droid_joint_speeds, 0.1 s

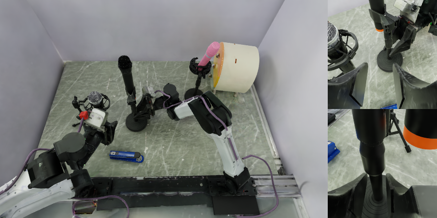R joints 35 135 73 61 -71 0, 318 118 83, -29 96 -1, 96 29 -2, 31. L joints -59 24 36 -24 -36 -3, 191 179 257, 92 -36 -18, -38 -92 -9, 39. Camera -124 6 855, 52 -3 -85, -2 -100 2

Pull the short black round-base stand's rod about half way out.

[0.00, 0.00, 0.00, 0.00, 0.00, 0.00, 0.64, -0.10, 0.55, -0.42, 1.13, -0.35, 0.08, 0.54]
